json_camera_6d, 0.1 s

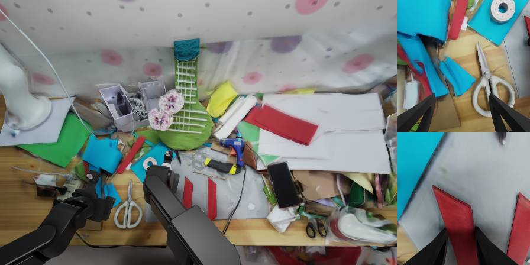R -120 203 815, 0 43 90, 99 13 -6, 35. L -312 216 710, 9 4 100, 97 22 -9, 69. Camera 836, 1 -43 -90
{"right": {"position": [-0.120, 0.203, 0.815], "rotation": [0.147, -0.893, 0.426, 0.989, 0.134, -0.060], "gripper": 0.035}, "left": {"position": [-0.312, 0.216, 0.710], "rotation": [0.219, -0.976, 0.017, 0.972, 0.216, -0.092], "gripper": 0.069}}

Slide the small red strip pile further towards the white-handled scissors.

{"right": {"position": [-0.117, 0.201, 0.814], "rotation": [0.158, -0.892, 0.423, 0.987, 0.140, -0.074], "gripper": 0.026}, "left": {"position": [-0.312, 0.216, 0.710], "rotation": [0.218, -0.976, 0.017, 0.972, 0.216, -0.092], "gripper": 0.070}}
